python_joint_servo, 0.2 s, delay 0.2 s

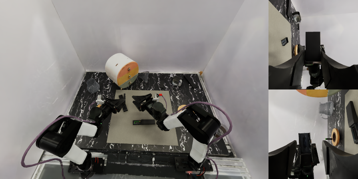R joints 39 107 36 69 3 88, 356 18 164, 81 59 -3, 0 -4 -100, 56. L joints -19 93 18 76 16 -87, 333 101 179, 81 -58 3, -6 -4 100, 33. Camera -81 8 817, 62 2 -78, -1 -100 -3
right.servo_j([0.684, 1.868, 0.635, 1.205, 0.054, 1.544])
right.gripper.move(0.056)
left.servo_j([-0.337, 1.617, 0.320, 1.323, 0.287, -1.520])
left.gripper.move(0.033)

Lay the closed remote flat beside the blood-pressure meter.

right.servo_j([0.580, 1.892, 0.552, 1.380, -0.257, 1.248])
left.servo_j([-0.259, 1.731, 0.376, 1.394, 0.587, -1.242])
left.gripper.move(0.018)
